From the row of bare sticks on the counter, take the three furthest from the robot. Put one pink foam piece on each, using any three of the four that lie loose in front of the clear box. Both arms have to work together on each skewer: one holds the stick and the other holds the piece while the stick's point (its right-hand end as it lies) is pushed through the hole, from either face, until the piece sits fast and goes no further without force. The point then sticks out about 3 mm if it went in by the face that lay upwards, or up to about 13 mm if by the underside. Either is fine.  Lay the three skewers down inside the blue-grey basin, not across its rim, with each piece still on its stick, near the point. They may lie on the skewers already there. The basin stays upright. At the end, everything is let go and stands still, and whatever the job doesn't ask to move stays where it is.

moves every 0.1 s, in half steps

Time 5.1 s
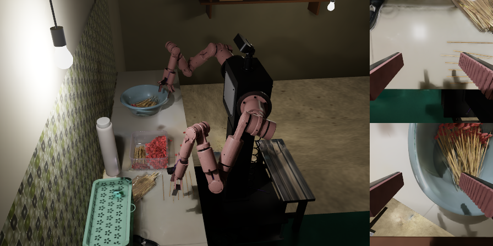C534 R462785754474596497428483567081e505753790 L483785535474597497488499599081e533758517

R500500496500498500460 L498502504502492498460
R503504488498496498460 L499508510502484496460
R502502480498490496463e493482513 L494514519504468496460
R503500472499486494483e486474517 L491520527507454495464e484496515
R501500466501482494500 L490522535507448493479e480494518
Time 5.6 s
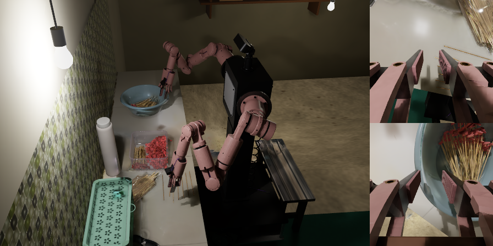C534 R462784750476597495423484561035e502749791 L481788539479598495458496591021e530758522

R498498456499478494500 L489524533507442491491
R497496445497472492500 L486524537509442491500
R498496439497470492500e471470487 L486524539511440491500
R498496443497472492500e473466491 L488524539511438493500e484498541
R498498456499476492500 L488524539509440493500e484496535
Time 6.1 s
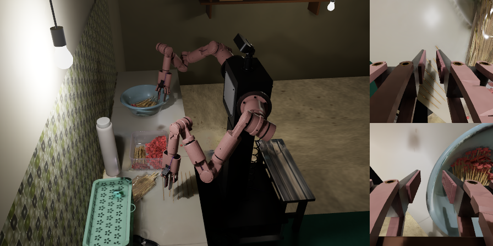C534 R460782736485598488409491540035e496743787 L477794548490599494414494551017e524759534

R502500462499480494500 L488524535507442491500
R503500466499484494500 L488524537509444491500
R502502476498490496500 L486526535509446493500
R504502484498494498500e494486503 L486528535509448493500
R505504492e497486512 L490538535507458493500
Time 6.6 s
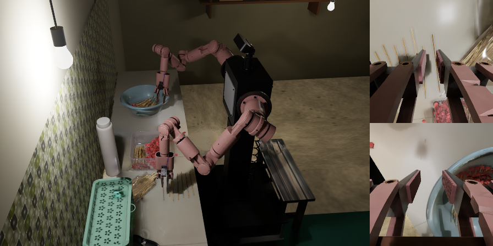C534 R459781730489598485405494530035e492740784 L473801557499600498400499501017e522758546

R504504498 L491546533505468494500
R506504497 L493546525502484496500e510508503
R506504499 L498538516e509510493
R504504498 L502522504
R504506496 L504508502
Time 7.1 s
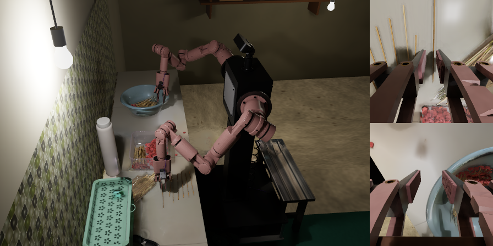C534 R459781730489598485405494530035e492739784 L471809562501600501401501490017e523759548

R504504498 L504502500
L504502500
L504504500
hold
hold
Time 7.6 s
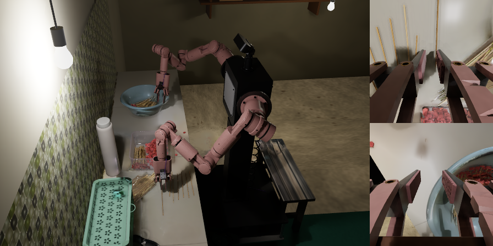C534 R459781730489598485405494530035e492740784 L471810562501600500401501489017e523759548

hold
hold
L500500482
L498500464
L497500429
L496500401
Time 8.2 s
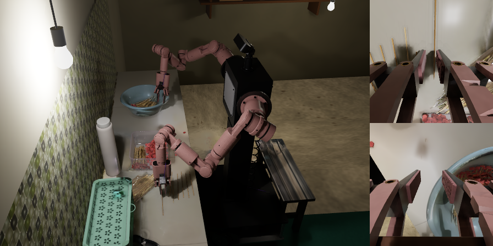C534 R459781730489598485405494530035e492740784 L471810551501600500400501490017e524759542

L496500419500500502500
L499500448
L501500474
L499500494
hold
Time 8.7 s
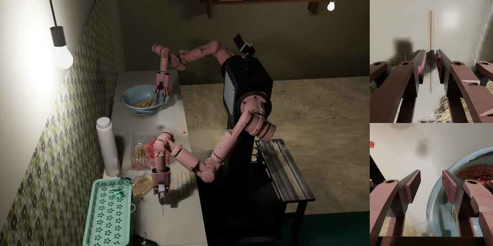C534 R459781730489598485405494530035e492740784 L470810541500600500401500490017e525759535

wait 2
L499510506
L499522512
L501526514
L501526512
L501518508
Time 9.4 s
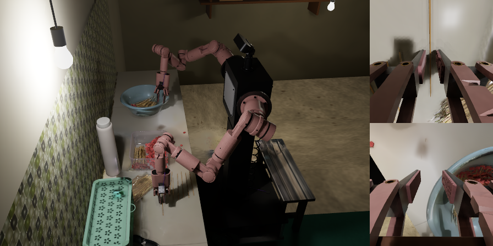C534 R459781730489598485405494530035e492740784 L470815544500600501400500490017e527761536

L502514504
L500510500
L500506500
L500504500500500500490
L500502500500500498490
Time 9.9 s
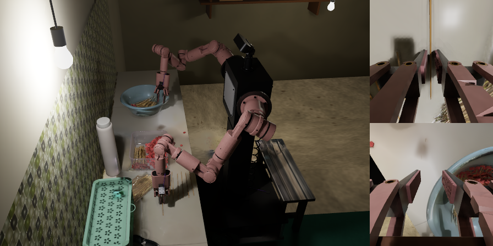C534 R459781730489598485405494530035e492740784 L470817544501600501401501490008e527761536

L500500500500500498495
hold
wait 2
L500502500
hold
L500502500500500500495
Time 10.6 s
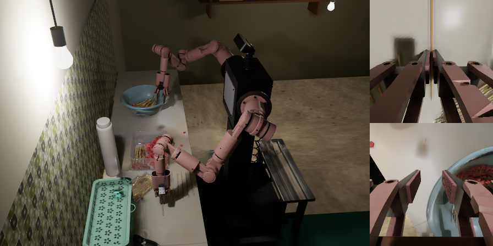C534 R459781730489598485405494530035e492740784 L470817544501600501401501490003e527761536

L500502500500500500495
hold
L502500500
hold
L500500500500500500514
L500500500500500500505
hold
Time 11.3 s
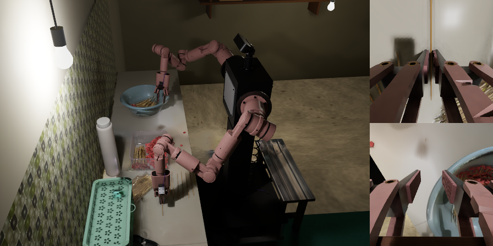C534 R459781730489598485405494530035e492740784 L470817544501600501401501490005e527761536

hold
hold
hold
R505500490 L500490500
R510500481500498498500 L500480500
R520504462500494498500 L513464511500502500500
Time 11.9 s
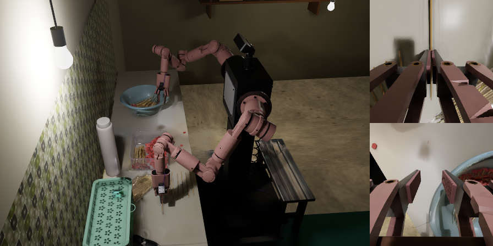C534 R461782727490598485404495529035e492740781 L471814544501600501400501490002e527761537

R530504447 L526450523502504500500
R540506428500494500500 L542460540506508503500
R547508414498490498500e490504443 L555472550508510503500
R552508407498490498500e490502437 L561478554508510499500
R551506411500490498500 L556480558508510499500
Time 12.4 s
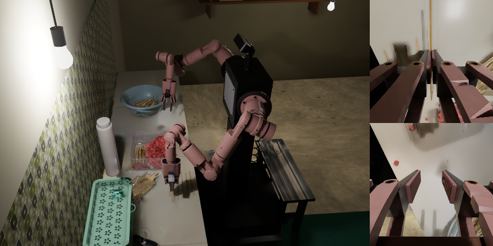C534 R473784706493599484403496523035e490742766 L484805556501600506400501498002e530764544

R551506409498490498500 L545486567506510501500
R552508407498490498500 L538490576506508501500e511510533
R553508409498490498500 L523496587506506501496e505504535
R553508409498490498500 L509502591504506500500
R552508407500490498500 L506502595
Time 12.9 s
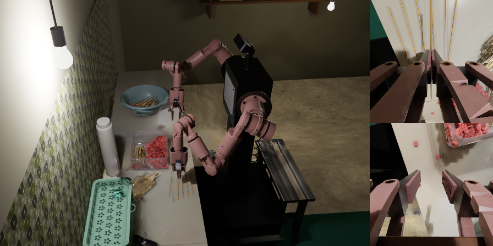C534 R486787682496599483401498514035e492744744 L491804578502599510400501504001e532766555

R550510407500492498500 L504502595502504500500
R540514404498494498500 L504502597504506500500
R528520400 L504502595504506500509e492488539
R518526403 L505502593e489486533
R512530403 L503502593502504500500
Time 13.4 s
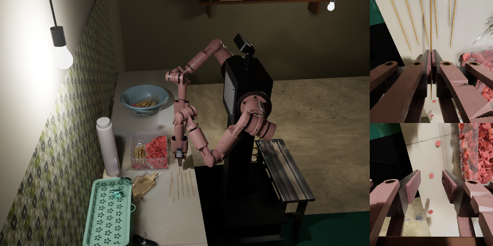C534 R493792655497598483401499512035e499742725 L492805604502599513400501507001e531764566

R507534412 L503502585
R506538422 L503502573502504498500
R504546444 L501500550
R504548464 L501500528e488490501
R500536480 L501500514e487494491
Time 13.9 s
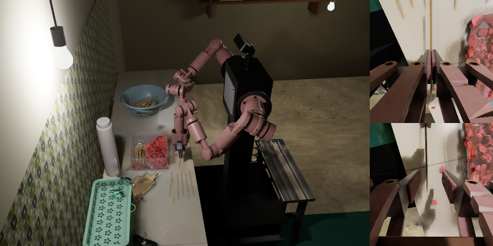C534 R493803639497598482401499512035e505740714 L492805618503599515400501510001e529760573

R501524488
R501512494
R502502500
hold
hold
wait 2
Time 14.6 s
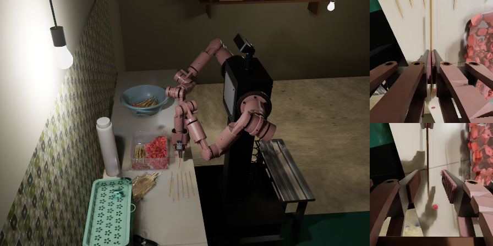C534 R494806638497598482401499511035e506740713 L492805619503599514400501510001e529760573

R502500500500498500485 L500500500500500500490
R506500499500498500485
R506500499500500500471
R504500500500500500479
R502500500500500500491
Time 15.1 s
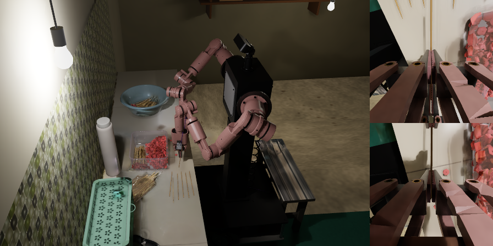C534 R495806638498598483401499510001e506741713 L492805619502599515401501510001e529760573

hold
L500500500500500500516
L500502500500500500516
L498510482500500500512
L495518465
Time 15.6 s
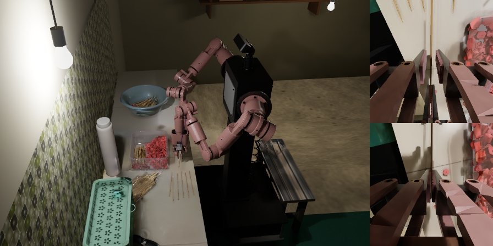C534 R495806638498598483401499511001e506741713 L492806616502599514400501510015e529761571

L498514478500500500485
L501506494500500500485
R500500500500500500526 L500500500500502500493
R500500500500500500526
R502500516502504500520 L499500488
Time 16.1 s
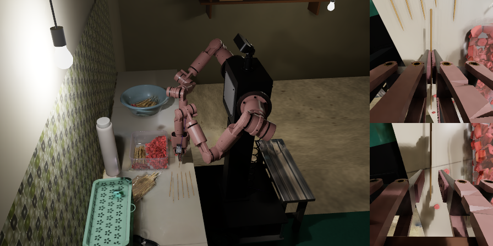C534 R495805639498598483401499511024e506741714 L492807614502599514401501510002e530762568

R503502534504510498500 L496500476
R505502571506522497500 L499492486516500500499
R508502601508532497500 L502484502532500497499
R508504621508538497500 L504478522545500494499
R511504632511540495500 L506474539551500493499
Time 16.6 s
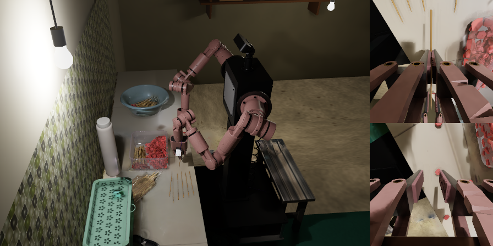C534 R498806663497600491408501538026e504750728 L492803616505592540401501512002e533766562

R510506638511540495500 L506476539547498495499
R510504636511540495500 L505480535541498496499
R510504622508536497500 L504488522526500497499
R509510611508530497500 L503494510514500497499
R506514577504516498500 L501496506508500499499
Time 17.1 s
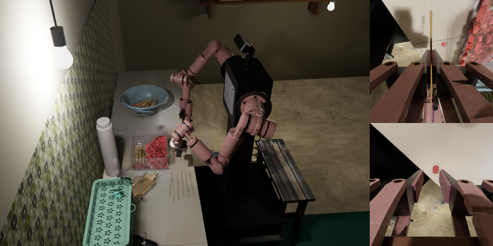C534 R501807696499600500425500566026e505759747 L493799623508577563401501511002e540770560

R504516543
R502510520
R501504506
R500500500
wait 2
R493512489
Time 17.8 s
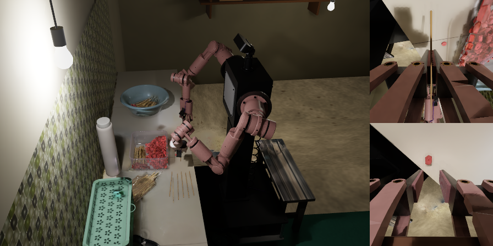C534 R501810699499600500426500567026e506761752 L493799623508576564401501511002e540770560

R488524479
R488528479
R490528481
R495520487
R499514494
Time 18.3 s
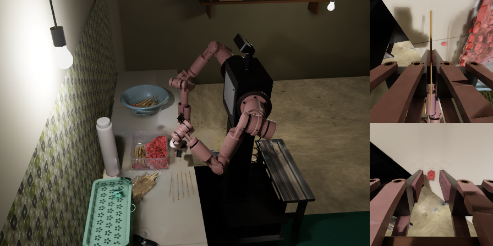C534 R498816694499600500426500567026e507761750 L493799623508576564401501511002e540770560

R500510498
R500506500
R500504500
R500504500
hold
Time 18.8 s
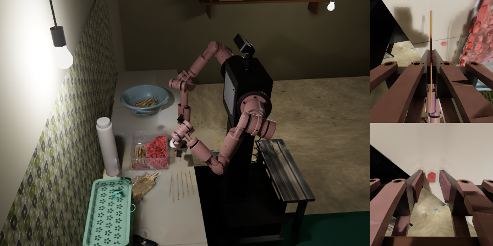C534 R498817694499600500426500567026e508762751 L493799623508576564401501511002e540770560

hold
hold
hold
R500502500
R500504500
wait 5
R500502500
hold
hold
hold
hold
R500502500
R500504500
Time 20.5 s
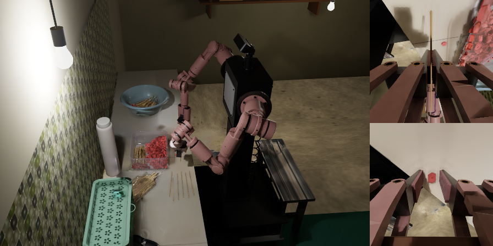C534 R498818694499600500426500567027e508762751 L493799623508576564401501511002e540770560

hold
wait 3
R500498500
R500496500
R500498500502500500482
R500500500500500500482
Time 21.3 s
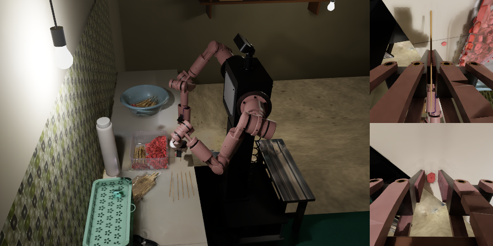C534 R498818694499600500426499567017e508762750 L493799623508576564401501511002e540770560

R500500500500500500488
hold
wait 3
R500486500496498502500
R500470498494496503500
R499436488483488508500
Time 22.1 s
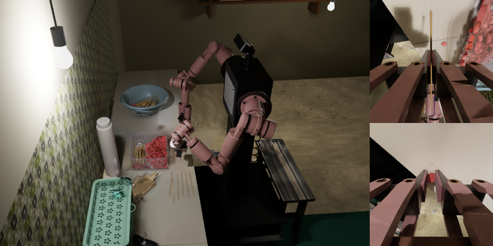C534 R499813693498600496423501564012e507761752 L493799623508576564401501511002e540770560

R498408480471480513500
R496402457462472518500
R498404438456468522500
R499406434454468521500
R499408434454468521500
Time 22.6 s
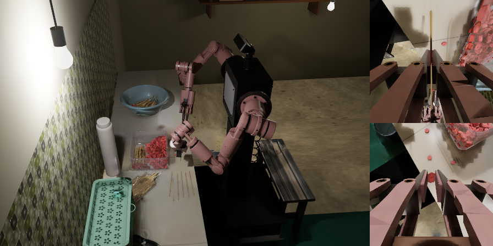C534 R498786678488588455408506538012e504759758 L493799623508576564401501511002e540770560

R499410434454468521500
R501410434456466522500
R499436436464474516500
R495460431469480513500
R497494451485488507500
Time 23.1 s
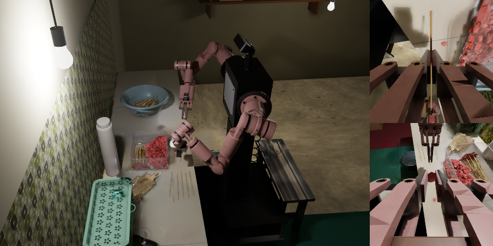C534 R498769660490565424401499511012e507762765 L493799623508576564401501511002e540770560

R499520470
R501512486
R502502496
hold
hold
R499502490
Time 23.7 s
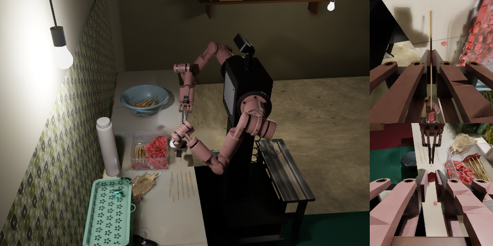C534 R498771657491565424401499511012e509764763 L493799623508576564401501511002e540770560

R498504478
R499506474
R499508474
R500512478
R500514482
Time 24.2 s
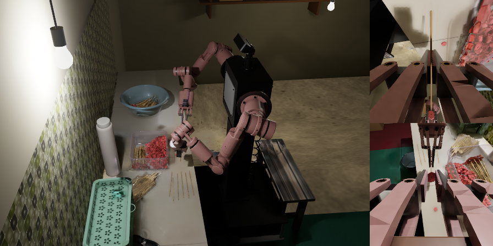C534 R497773650491565424401499511012e510765758 L493799623508576564401501511002e540770560

R499510490
R500504496
hold
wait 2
R500502496
R501506492
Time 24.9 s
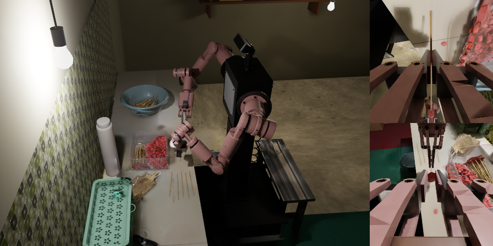C534 R497774649491565424401499511012e511765757 L493799623508576564401501511002e540770560

R501506492
R499506492
R499506492
R499508492
R499508490
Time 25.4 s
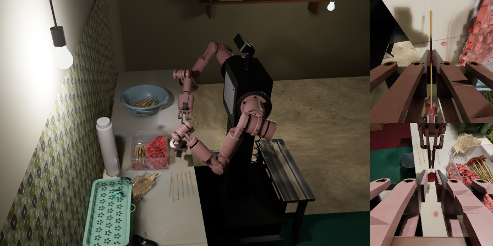C534 R497776646491565424401499510012e512766756 L493799623508576564401501511002e540770559

R501508490
R501504494
hold
hold
hold
R500504498
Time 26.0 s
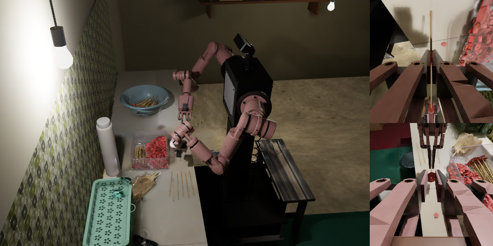C534 R497777645491565424401499510012e513766756 L493799622508577564401500511002e540770559

R499506494
R499506492
R501506492
R500504496
R500502498
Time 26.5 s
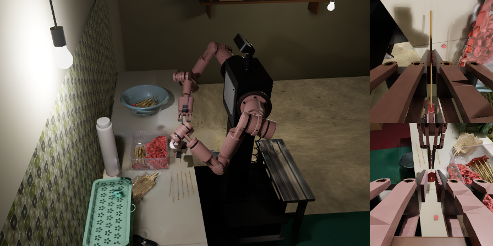C534 R496778644491565424401499511012e513766755 L493800622508577563401501511002e540770559

hold
hold
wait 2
R500500498500500500515
R500502498500500500515
R499500494508500499510 L499496494494500501499
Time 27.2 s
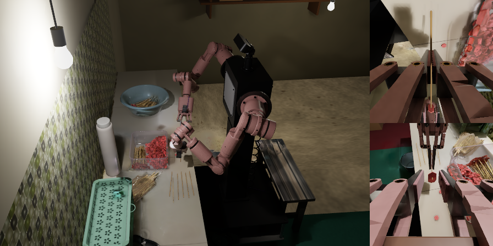C534 R497779644491566425401499510025e512765752 L493799622507577563401501511002e539770560

R497498492516500498500 L497494488488500501499
R494496475528500497500 L494486481478500502499
R494500463543500496500 L493482471467500505499
R494502455547498497500 L493476471463502506499
R495510453551498495500 L493474471459502506499
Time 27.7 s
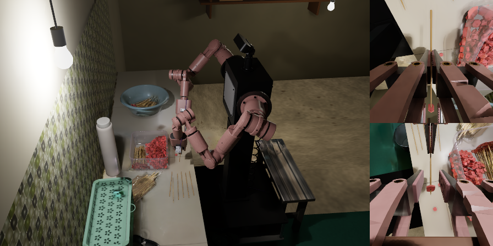C534 R494781637495588453401500511025e503748726 L492795615505591541400501510002e530763564

R496518459547500497500 L490474475463502506499
R499522466543500496500 L492474479467502505499
R500516478530498497475 L493482485478500504499
R501512486520498498475 L495486491486500503499e479480504
R501506494510500499487 L498494496492500501499e486488497
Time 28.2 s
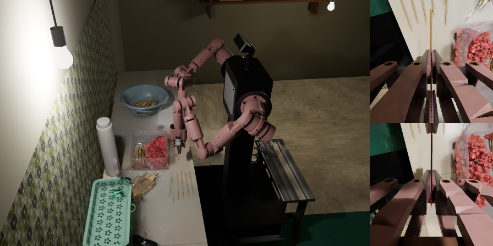C534 R494786631498598482401500510001e506727704 L491790610503598518400501510002e522755569

hold
hold
hold
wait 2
L500500500500500500515
L500500500500500500515
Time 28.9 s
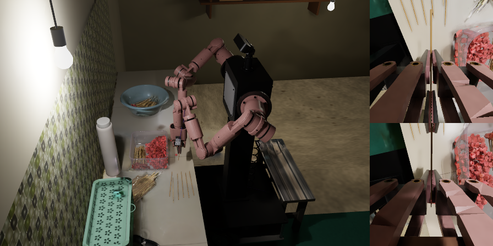C534 R494786630498598483401499510001e506727705 L491790610503598517401501510008e521755569

R503498514 L499488494500500500512
R503494530 L499476488
R487492565498498500500 L493482453498498500500
R475490592 L488494420494494499500
R451494608494498501500 L486518398490492501500
